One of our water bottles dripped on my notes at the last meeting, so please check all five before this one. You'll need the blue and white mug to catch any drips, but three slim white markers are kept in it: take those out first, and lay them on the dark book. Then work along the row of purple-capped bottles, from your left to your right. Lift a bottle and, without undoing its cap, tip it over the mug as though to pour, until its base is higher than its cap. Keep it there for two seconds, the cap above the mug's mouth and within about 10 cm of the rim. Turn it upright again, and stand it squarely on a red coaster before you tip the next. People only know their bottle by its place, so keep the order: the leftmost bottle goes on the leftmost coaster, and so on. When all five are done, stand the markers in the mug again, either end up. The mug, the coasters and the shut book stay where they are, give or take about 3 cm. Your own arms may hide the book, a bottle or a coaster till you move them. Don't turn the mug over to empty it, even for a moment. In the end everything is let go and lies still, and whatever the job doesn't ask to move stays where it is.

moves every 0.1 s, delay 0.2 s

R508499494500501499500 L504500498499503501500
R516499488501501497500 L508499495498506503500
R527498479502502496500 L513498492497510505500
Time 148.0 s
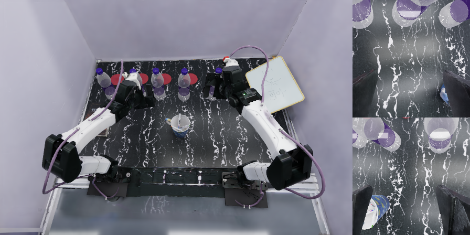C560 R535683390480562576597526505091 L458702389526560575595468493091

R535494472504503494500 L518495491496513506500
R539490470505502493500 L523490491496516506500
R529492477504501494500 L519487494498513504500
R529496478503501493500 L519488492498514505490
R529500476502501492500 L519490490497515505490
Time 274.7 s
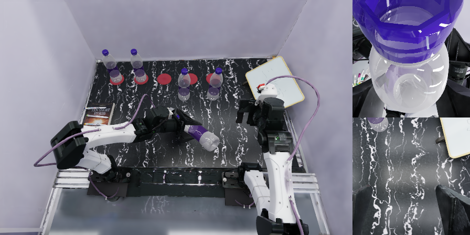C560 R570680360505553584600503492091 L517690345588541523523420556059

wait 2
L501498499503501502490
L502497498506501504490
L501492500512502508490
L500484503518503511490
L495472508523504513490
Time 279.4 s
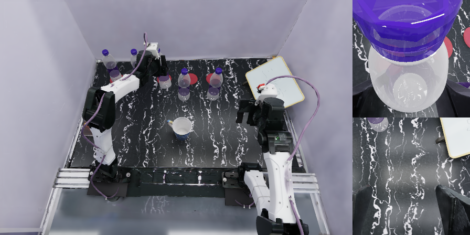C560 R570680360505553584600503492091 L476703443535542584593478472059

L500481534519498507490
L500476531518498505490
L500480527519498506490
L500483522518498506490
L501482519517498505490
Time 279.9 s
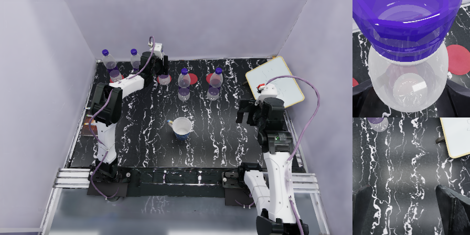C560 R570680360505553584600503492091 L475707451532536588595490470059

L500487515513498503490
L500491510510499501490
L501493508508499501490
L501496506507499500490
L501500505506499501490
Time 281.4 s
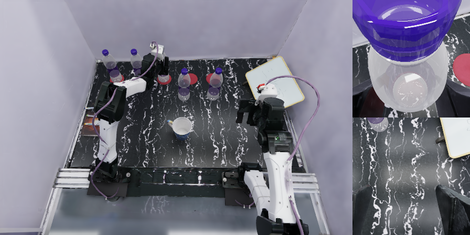C560 R570680360505553584600503492091 L475709455530527592595497470059

L501497502
L502498501
L502498500
L502498500
hold
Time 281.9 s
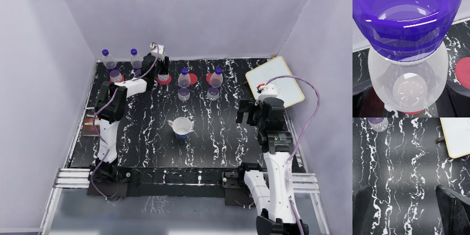C560 R570680360505553584600503492091 L475709456528524593596499471059

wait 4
L500502500
L500505500
L499508500
L500511500
L499513500
L499512499
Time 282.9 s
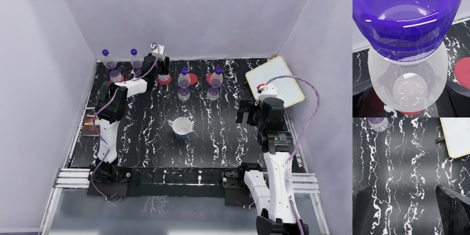C560 R570680360505553584600503492091 L475709456529523593596499471059

L499512498
L499511498
L499509498
L499507498
L499506498499500500532
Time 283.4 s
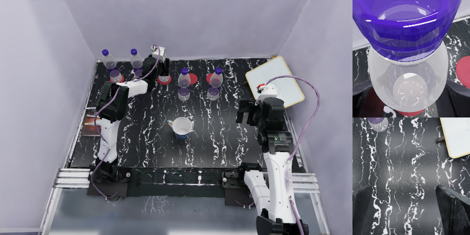C560 R570680360505553584600503492091 L475712457529523593596499471059

L499505498499500500532
L499505498499500500531
L498514496496500501500
L497520494493500502500
L497520494493500502500
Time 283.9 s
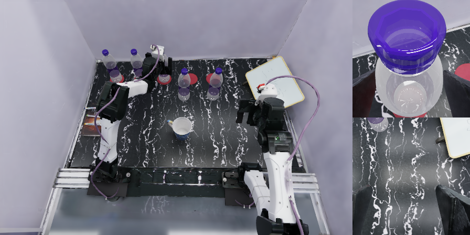C560 R570680360505553584600503492091 L476708458529517594596498471090

L497520494493500502500
L497519494493500502500
L497515496494500502500
L498510498496500501500
L498505499
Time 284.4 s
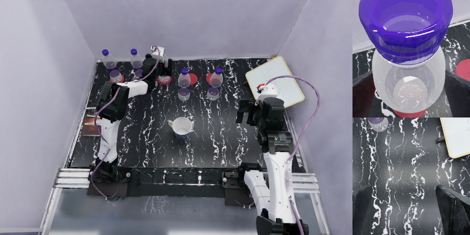C560 R570680360505553584600503492091 L475712456529522593596499471090

hold
hold
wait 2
L498496491
L495494481
L491488469
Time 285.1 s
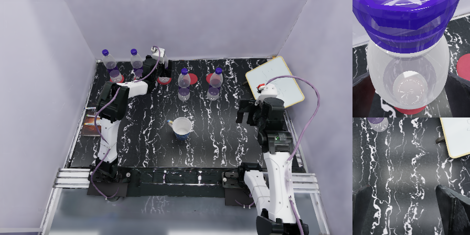C560 R570680360505553584600503492091 L475714456529525593596499471090

L489469465505500498500
L492456474509500497500
L500453474510502496500
L507460470509505496500
L510473465505507498500
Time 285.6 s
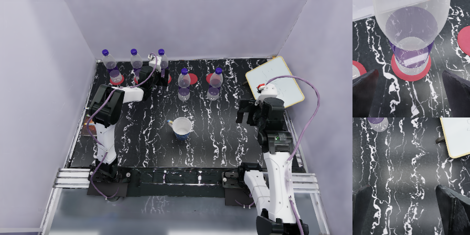C560 R570680360505553584600503492091 L470714442528529591596499471090

L516476461504509498500
L521475462505511497500
L522477460505511497500
L527479461505512497500
L531480462506512497500
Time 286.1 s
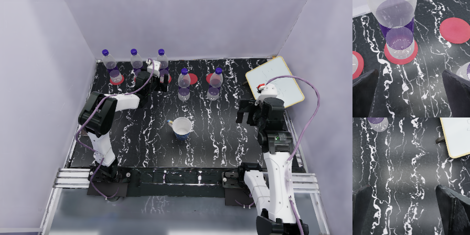C560 R570680360505553584600503492091 L473711426536530588593498463090

L532481465506512497500
L533484470506511497500
L532485477506508497500
L530486483506506497500
L525487487505505497500
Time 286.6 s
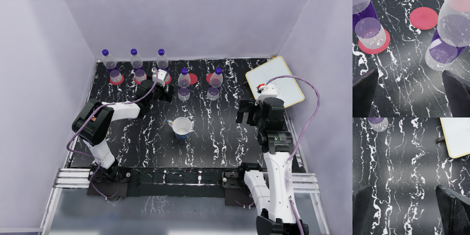C560 R570680360505553584600503492091 L483710412547529583587498451090

L519488490505503497500
L512488495505501497500
L511489495504500497500
L510489496504500497500
L511490496504500498500
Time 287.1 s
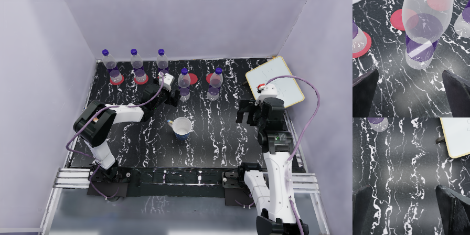C560 R570680360505553584600503492091 L490710407552527581584498446090

L510490495504500498500
L510491495504500498500
L509491496504500498500
L507491498504500497500
L505490500503500497500
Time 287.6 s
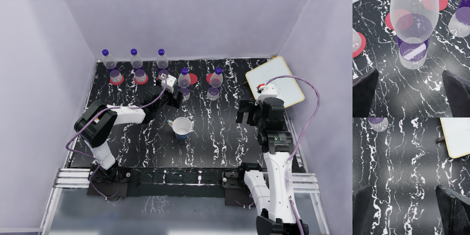C560 R570680360505553584600503492091 L493710405553527580584499445090

L504491501503500497500
L503491501503500498500
L503491501503499498500
L503491501503499498500
L503492501503500498500
L503493501503500498500
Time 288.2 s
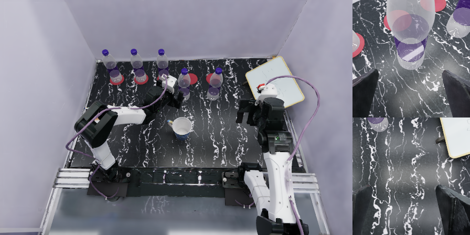C560 R570680360505553584600503492091 L493709405553526581584499445090

L502494501
L501497500
hold
hold
hold
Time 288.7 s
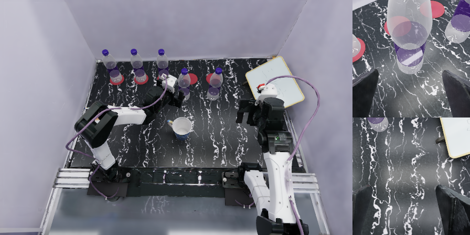C560 R570680360505553584600503492091 L494707405554522581584498445090

hold
L503504506
L507507513
L515510524
L520512533
L521508536
L515503527
L512500523
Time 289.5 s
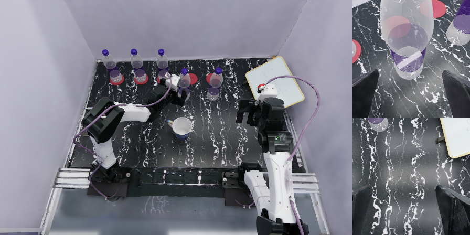C560 R570680360505553584600503492091 L499712411553524581584499446090

L510500521
L511501522
L509503520
L507503517
L506503515
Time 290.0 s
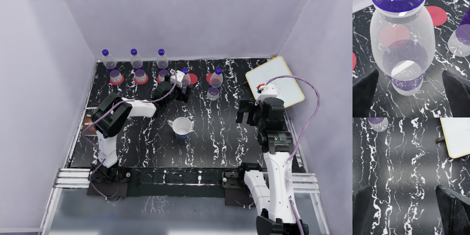C560 R570680360505553584600503492091 L504712417553523582584498446090

L505503515
L506504515
L505505515
L504505513
L502504510
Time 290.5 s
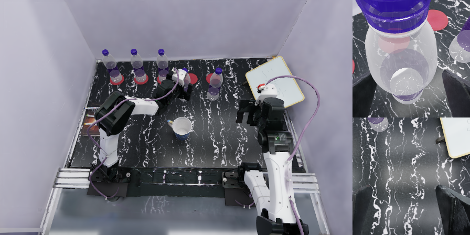C560 R570680360505553584600503492091 L506712420553522582584498446090

L501504508
L501504508
L501504508
L501504508
L500504506
L500505502
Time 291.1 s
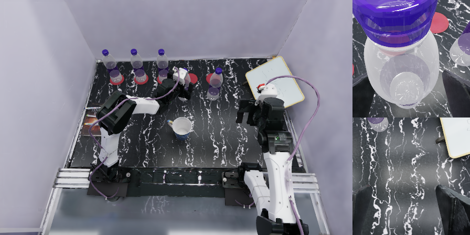C560 R570680360505553584600503492091 L506712422553521582584498446090

L501504500
L501502499
hold
hold
hold
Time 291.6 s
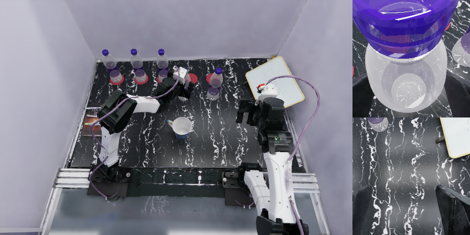C560 R570680360505553584600503492091 L506714422554523581584498445090

hold
L500499500500500500460
L500499500500500500460
L500499500500500500460
L500499500500500500460
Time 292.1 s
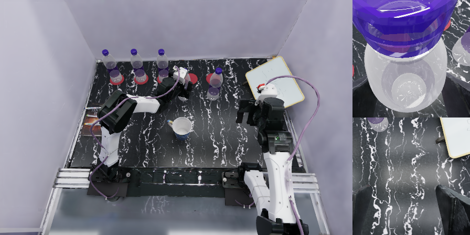C560 R570680360505553584600503492091 L506714422553523581584499445059

L500499500500500500460
L500499500500500500460
L500488500
L500476500
L500464499502501503490
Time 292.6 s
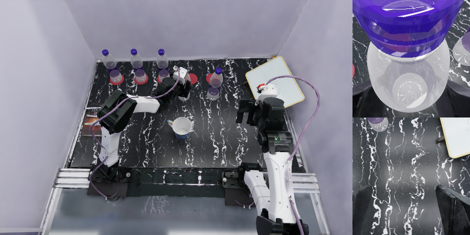C560 R570680360505553584600503492091 L506714422553523581584499445058

L499452498505502505490
L497450495511503510490
L496448494517505514490
L497447491522507515490
L497444488525507516490
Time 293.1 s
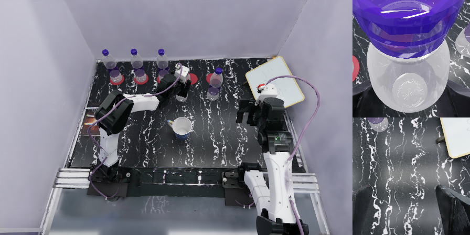C560 R570680360505553584600503492091 L504713421552534579581509443058

L495445483527507516490
L491449480527507517490
L488453478527507517490
L487454479527506517490
L487454478527506517490
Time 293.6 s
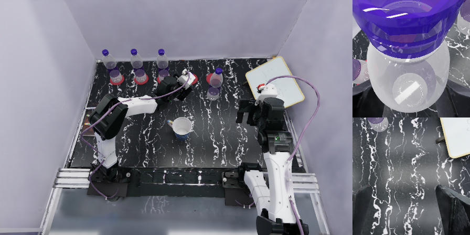C560 R570680360505553584600503492091 L502709413554534577566539436058

L488452478528506517490
L488451478528506516490
L486452478528506516490
L485454479528505517490
L485455480527505517490
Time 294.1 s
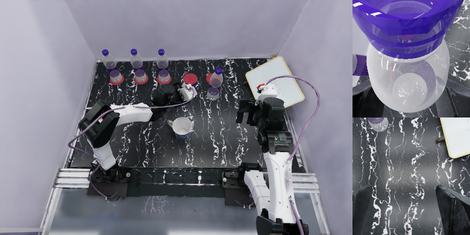C560 R570680360505553584600503492091 L497706403554535576544566439058

L486456481527505517490
L486458481527505517490
L485461481526505518490
L485464481526505519490
L485465482525505519490
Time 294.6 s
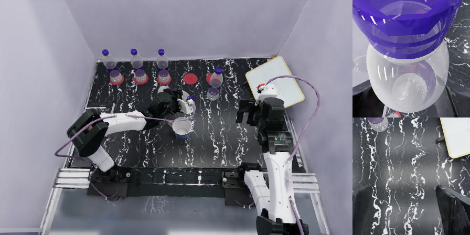C560 R570680360505553584600503492091 L492701395555533577517586451058

L486466483525505519490
L488468489521502512490
L489470491520502512490
L489471492520502512490
L490473492518502510490
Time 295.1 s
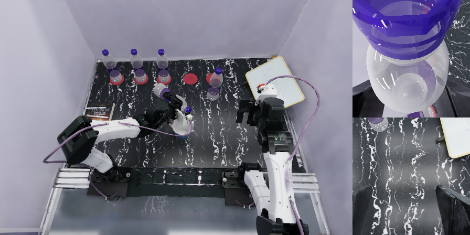C560 R570680360505553584600503492091 L489697389555533577491594467058

L490473492518502510490
L491473493518502510490
L491474492518502510490
L491475492520502513490
L492476492521503515490
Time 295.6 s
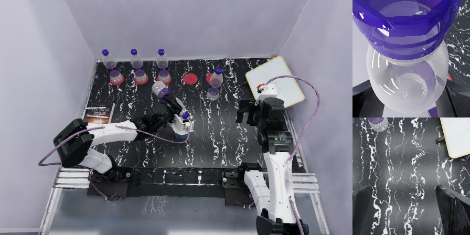C560 R570680360505553584600503492091 L487696386554533577472594480058

L493476494520502513490
L493476497518502510490
L494475499515500505490
L494475500513499500490
L494475500511498497490
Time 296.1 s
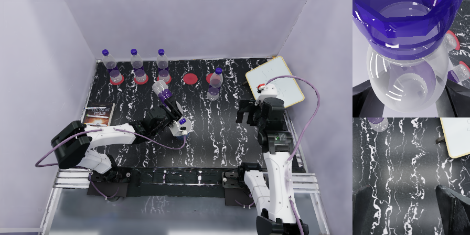C560 R570680360505553584600503492091 L486696384553535577452588494058

L494475500510497495490
L495474501509497494490
L495473501509497493490
L496474501508497493490
L498479501507498493490
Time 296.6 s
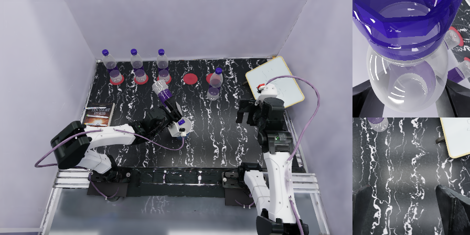C560 R570680360505553584600503492091 L485695383552534578450586497058

L501485502505499495490
L502492501503500496490
L502496501
hold
L502502500
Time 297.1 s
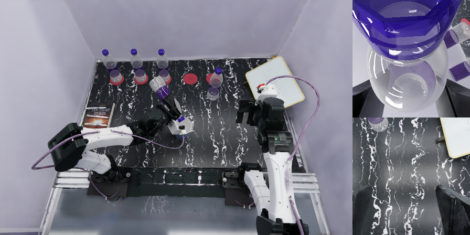C560 R570680360505553584600503492091 L485689384552525581455589502058

L501504500
L501504500
L501504500
L501504500
L501503500
L501503500
L501503500
L500503500
L500503500
L500503500
L500503500
L500502500
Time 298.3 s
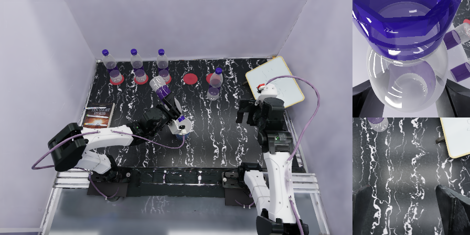C560 R570680360505553584600503492091 L485689384553525581455589502058

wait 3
L500501500497499498490
L500501500495499495490
L501500502491497489490
L502497504487496483490
L504494510485495479490
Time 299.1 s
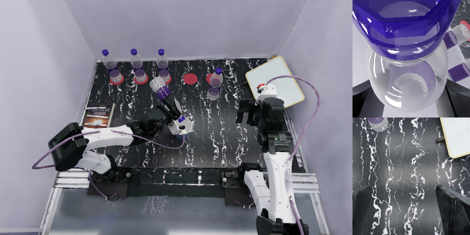C560 R570680360505553584600503492091 L485691383553527581457590498058

L508489515484494475490
L511486522485494473490
L513486525485493473490
L516487529485494473490
L518487531485494472490
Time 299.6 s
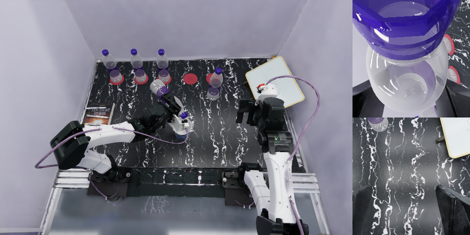C560 R570680360505553584600503492091 L486693388554530579480595478058

L520485535485494471490
L521485537486494471490
L523485540487494471490
L525485541487494471490
L525485543488494471490
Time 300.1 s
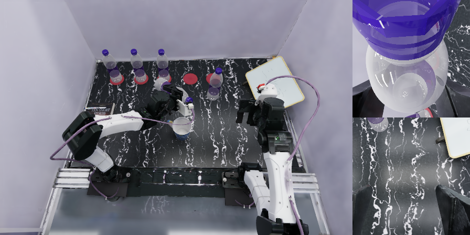C560 R570680360505553584600503492091 L492695400554531579509590458058

L526483544489493470490
L520481533493495476490
L519481533493495477490
L519481535493495476490
L518478533495496478490
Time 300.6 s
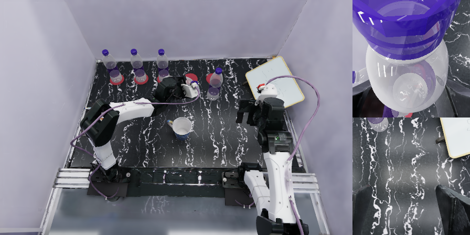C560 R570680360505553584600503492091 L499698413554530579535577447058

L517482537494495478490
L517485538493494478490
L518482534495495480490
L517484537494495478490
L516486537492494478490
